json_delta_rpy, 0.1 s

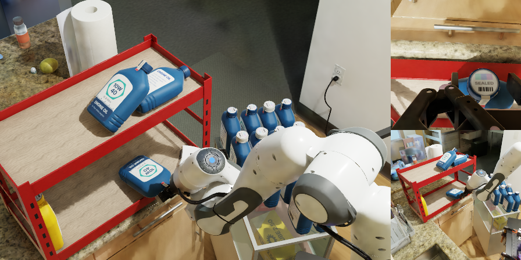R 588 -218 97, 45 -23 -86, 45 89 0, 63. Camera 198 617 1315, 24 -65 -72, -94 -35 0

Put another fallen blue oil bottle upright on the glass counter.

{"arm": {"grip": 0.71}}
